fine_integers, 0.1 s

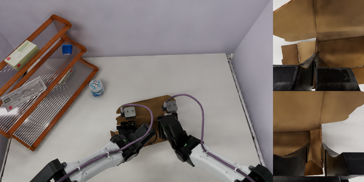R 332 -133 49, 74 12 -67, 17 -99 0, 35. L 302 31 48, 68 8 -73, 11 -99 -1, 1. Camera 58 13 918, 46 -3 -89, -4 -100 1
33156,-13297,4911,-27980,-2442,-12540,3520,30203,3090,4778,-28691,-1531,-11356,133

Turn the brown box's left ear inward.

33163,-13292,4919,-27993,-2462,-12548,3638,30414,3002,4870,-28671,-1599,-11575,0
